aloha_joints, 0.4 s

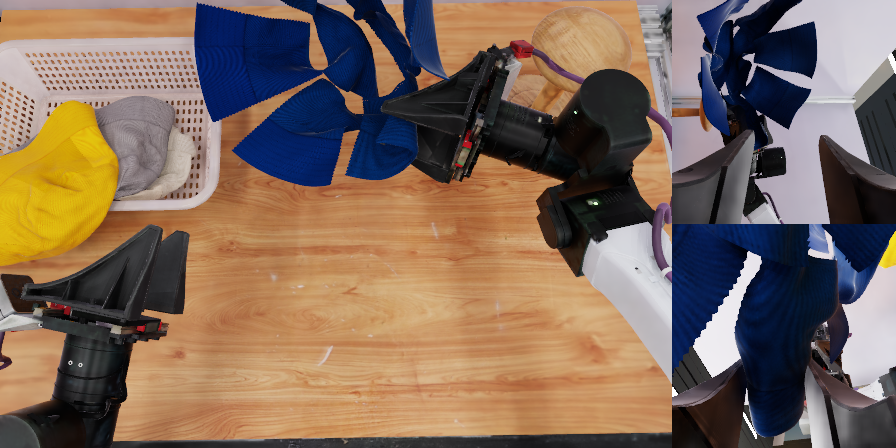R joints 12 98 68 28 -56 106, 399 -59 326, 37 93 -2, -29 10 -95, 42. L joints -34 41 24 28 -22 -95, 278 159 337, 97 -19 17, -13 19 97, 49. Camera 149 1 823, 28 0 -96, -2 -100 0
[-0.586, 0.716, 0.411, 0.488, -0.379, -1.652, 0.57, 0.206, 1.709, 1.187, 0.484, -0.982, 1.847, 0.49]

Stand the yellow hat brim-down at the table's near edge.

[-0.415, 0.578, 0.490, 0.029, -0.215, -1.565, 0.58, 0.185, 1.592, 1.320, -0.084, -0.886, 1.238, 0.00]
